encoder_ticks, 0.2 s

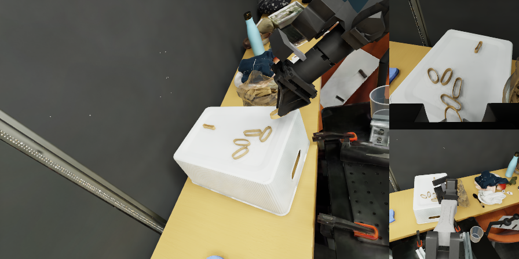R joints -13 82 62 -17 -33 -19, 397 -7 228, 78 38 -50, 42 -91 -4, 21. Camera 218 352 582, 69 -43 -58, -72 -51 -48
1904,2975,2758,1850,1674,1828,21

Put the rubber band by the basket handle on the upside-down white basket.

1897,3073,2855,1828,1678,1797,0
